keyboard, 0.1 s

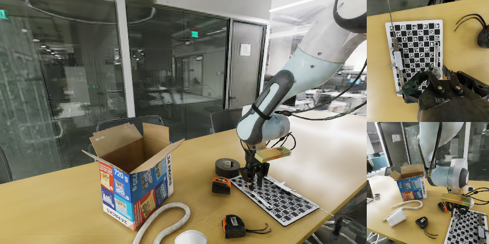R 292 476 637, 8 99 -14, -93 2 -37, 42. Camera 526, -1 29 96, 100 2 0

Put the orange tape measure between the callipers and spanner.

> a16 r12 w5 i2 q7 z4
